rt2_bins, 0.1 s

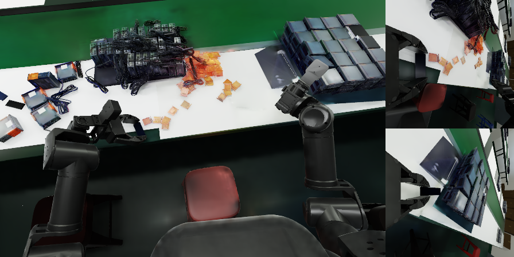R 536 -457 52, 43 -58 -69, -80 -60 0, 28. L 502 170 8, 22 -68 -70, -95 -31 0, 72. Camera 140 24 734, 42 -6 -91, -15 -99 0

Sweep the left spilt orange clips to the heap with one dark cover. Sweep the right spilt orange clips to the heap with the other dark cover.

0 128 128 128 128 128 128 194 128 128 128 128 128 128 72
